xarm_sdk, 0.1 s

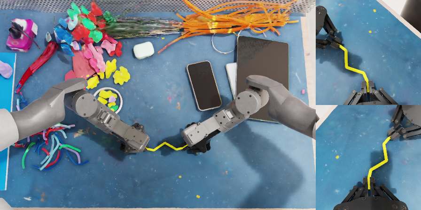R 266 -34 12, -41 58 -71, 82 58 0, 5. L 257 81 14, -34 -62 -71, -88 48 0, 5. Camera 168 38 1018, 21 1 -98, 6 -100 0
right.set_servo_cartesian([266.2, -33.7, 12.1, 180.0, -44.9, 125.2])
right.set_gripper_position(55)
left.set_servo_cartesian([256.9, 80.6, 14.1, -179.7, -44.7, -118.9])
left.set_gripper_position(54)

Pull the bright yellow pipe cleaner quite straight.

right.set_servo_cartesian([264.7, -38.4, 12.9, 180.1, -44.9, 117.2])
right.set_gripper_position(0)
left.set_servo_cartesian([254.3, 84.9, 13.9, -180.3, -44.9, -109.5])
left.set_gripper_position(0)
